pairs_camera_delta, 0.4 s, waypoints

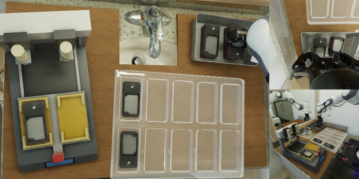R 338 -152 923, -25 9 96, -97 -9 -24, 69. Camera 868, 23 -7 -97

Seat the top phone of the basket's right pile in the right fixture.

position x=+1 y=-4 z=+8 rotation rx=+1.4 ry=+1.0 rz=-0.3 grip=-1
